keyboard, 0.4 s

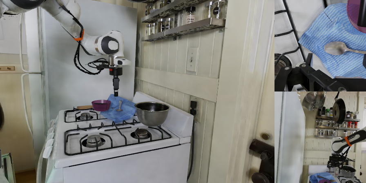R -115 197 946, 2 100 1, -14 -1 99, 87. Camera 361, 1 18 98, 100 -4 0

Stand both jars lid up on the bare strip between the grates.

> d44 r4 s39 j1 x1
